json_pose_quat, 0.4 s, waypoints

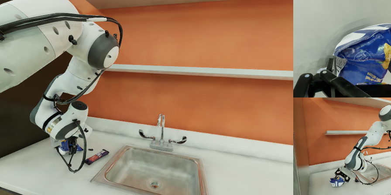R 541 274 30, 29 49 -82, 42 71 57, 88. Camera -76 -352 454, 95 28 -15, 29 -96 5
{"arm": {"position": [0.541, 0.274, 0.030], "rotation": [0.078, 0.252, 0.920, 0.289], "gripper": 0.088}}

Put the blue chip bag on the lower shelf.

{"arm": {"position": [0.539, 0.272, 0.029], "rotation": [0.077, 0.252, 0.920, 0.288], "gripper": 0.086}}
